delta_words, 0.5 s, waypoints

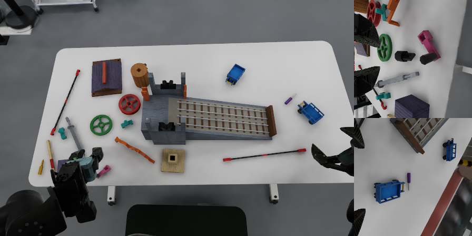R 458 781 265, -17 62 76, 85 -30 43, 95. L -320 779 218, -17 75 64, -98 -5 -21, 35. Camera 860, -3 92 39, 100 4 0

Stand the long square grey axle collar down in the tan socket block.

L left 68 down 15 away 32 tipnear 7 ccw 18 tipright 6 open 1
